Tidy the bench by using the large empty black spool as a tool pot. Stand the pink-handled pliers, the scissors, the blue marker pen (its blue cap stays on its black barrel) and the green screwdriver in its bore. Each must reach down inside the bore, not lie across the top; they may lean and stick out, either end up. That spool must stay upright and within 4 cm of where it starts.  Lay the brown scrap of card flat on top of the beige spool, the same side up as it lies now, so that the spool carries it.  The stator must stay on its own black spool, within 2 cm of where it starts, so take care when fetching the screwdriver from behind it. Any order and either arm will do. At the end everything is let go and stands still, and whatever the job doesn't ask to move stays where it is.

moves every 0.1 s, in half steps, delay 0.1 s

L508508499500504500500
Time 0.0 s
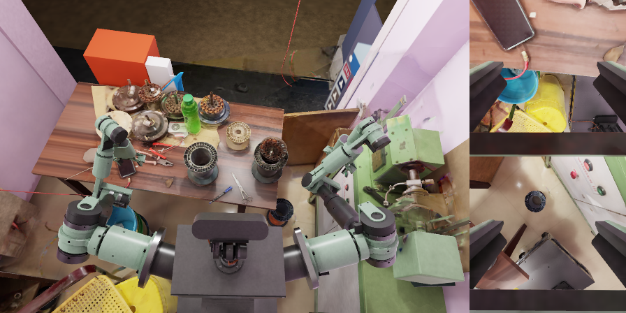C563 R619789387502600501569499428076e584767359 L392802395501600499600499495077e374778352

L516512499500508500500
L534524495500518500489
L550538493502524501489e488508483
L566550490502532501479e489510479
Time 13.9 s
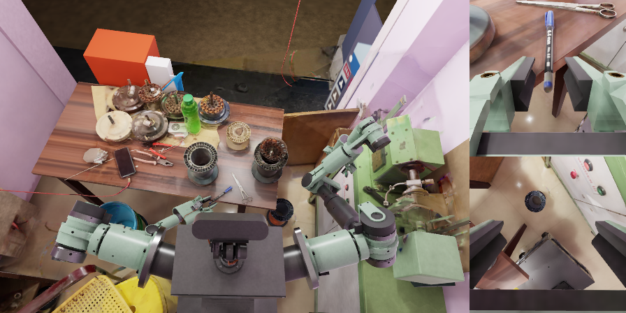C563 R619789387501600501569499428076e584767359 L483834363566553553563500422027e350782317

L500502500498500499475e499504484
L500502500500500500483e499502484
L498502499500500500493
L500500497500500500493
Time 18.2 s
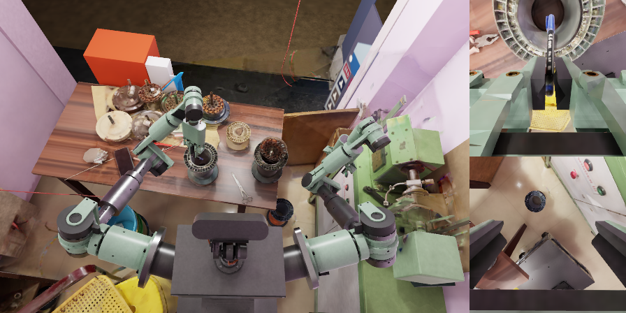C563 R619789387501600501569499428076e584767359 L465775395492599486583499444007e421742382

L507574510490498507493e483504502
L507572510491498506493e486500502
L503570512491500506493
L504554508494500505493
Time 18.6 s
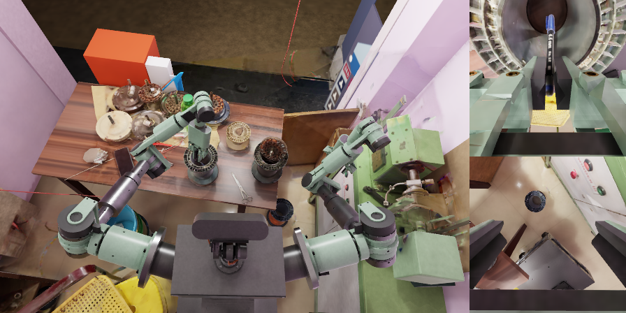C563 R619789387501600501569499428076e584767359 L467791397487597479583499445007e419744381

L504538505
L502528504497500500493
L502524501
L503522502
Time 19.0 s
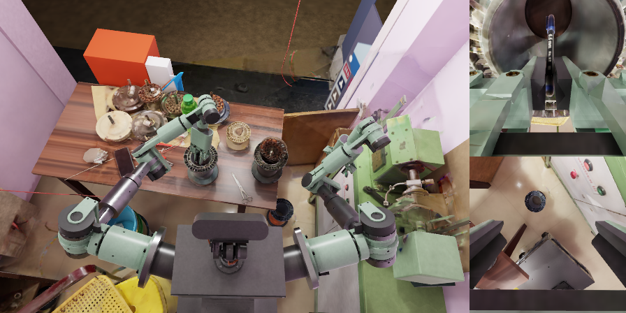C563 R619789387501600501569499428076e584767359 L467799398486596476583499445007e420745380

L503520502
L502512501500500500514
L500504500500500500513e494494505
L500500500500500500511e494492505
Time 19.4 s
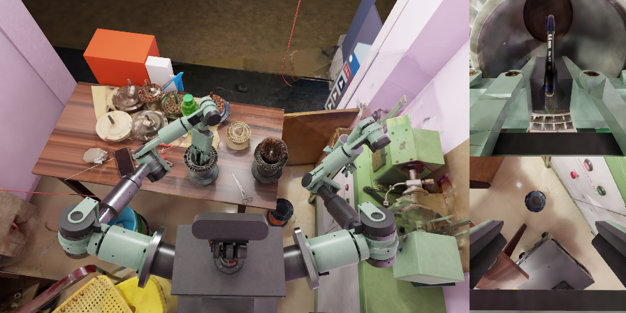C563 R619789387501600501569499428076e584767359 L468802399485596476583499445012e420746379

hold
hold
hold
hold
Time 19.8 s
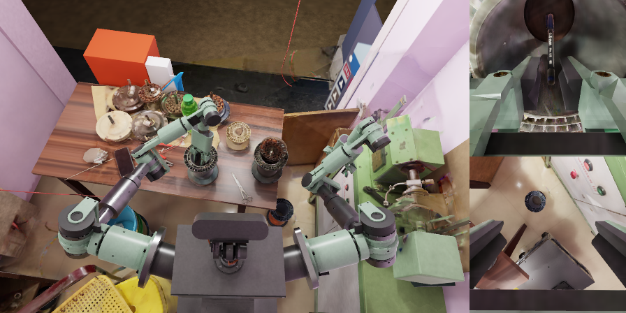C563 R619789387501600501569499428076e583767359 L467803399485596476583499445018e419745380

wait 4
R493506510500496500500 L500492500
R485510519500490500500 L502482501
R469522537499480502490 L502472504
R456532554497472500490e453488492 L502468504
R442538569497464500482e453488492 L504462505
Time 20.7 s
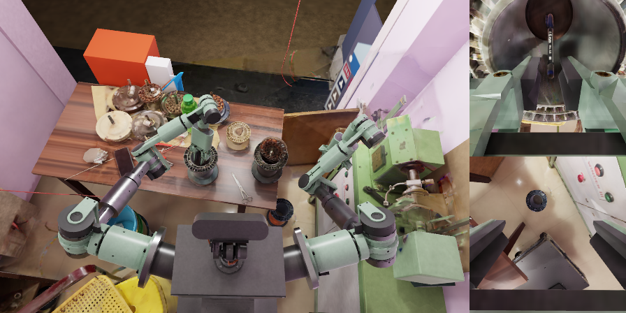C563 R615793393502600500577498436070e579767358 L468798399485596476583499445018e420743381

R432544579498460503490 L504458505
R433546582498458503485 L504462505
R433546582497458500491 L502470504
R432548579497458500484e510496510 L500484503e496480509
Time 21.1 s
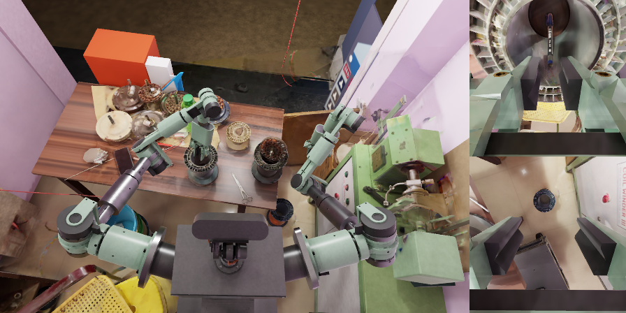C563 R601803410501600498593498462048e572764357 L468790400485596476583499445018e421739382

R431548578499456502490e521494516 L502496501e492486507
R435548576499456502490
R429548574497456500500
R421548568499454502500
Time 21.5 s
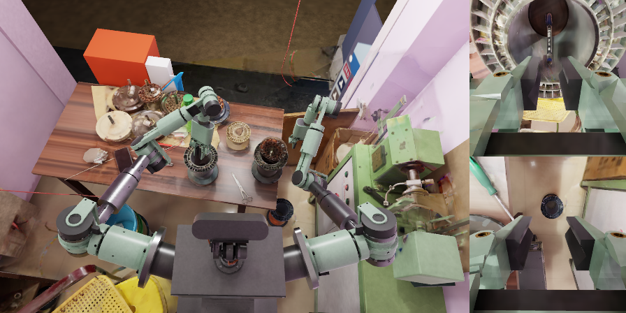C563 R585814427501600496600499495031e573761360 L469789400485596476583499445018e421736383

R418548561502454501500e509474524
R424544543503458502500e509486514
R433538529503462502500
R451526515504474501500
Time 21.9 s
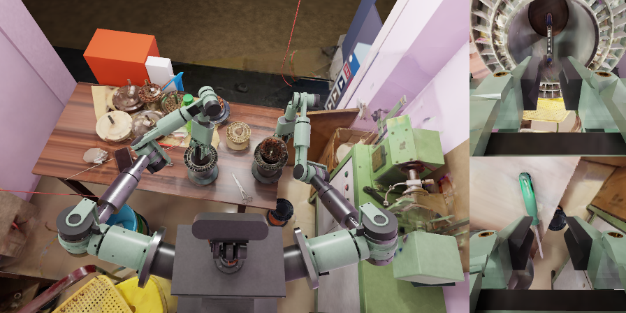C563 R568824438500600498596501528030e573756364 L469789400485596476583499445018e421736384

R468516506504484501500
R484508501500494500500 Le494492505
Re509500504 Le494492505
hold
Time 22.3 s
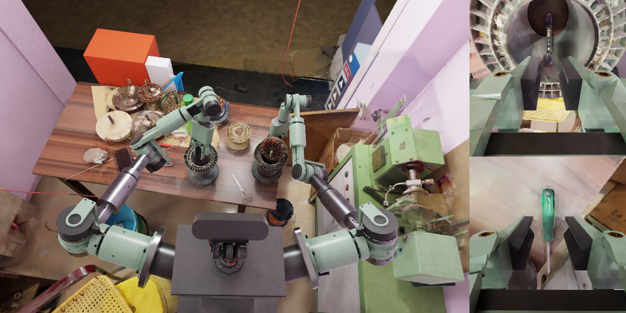C563 R562827439500600500592500538030e572755364 L469789400485596476583499445018e420736384

hold
hold
hold
R504510495498500506500
R509518492496500512500
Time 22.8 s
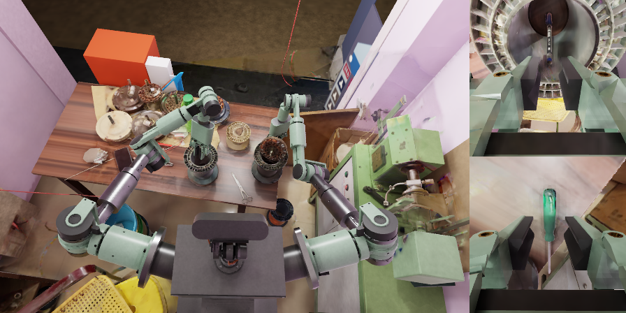C563 R562826440499600500592501538030e573756365 L469789400485596476583499445018e420735384

R509522494497500510500
R506530495
R502526497
R501522498
